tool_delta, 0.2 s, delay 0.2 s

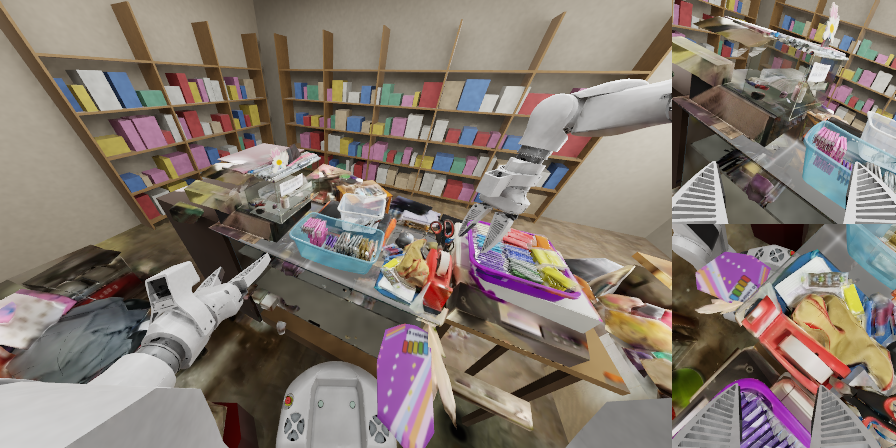R 423 381 439, -17 98 -10, -31 4 95, 70. L -229 386 335, 1 33 94, 95 -31 10, 119. Base. Camera 593, 1 60 80, 100 -2 0

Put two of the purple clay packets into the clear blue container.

R475478508508489470499 L500500500500500500499 B500500500
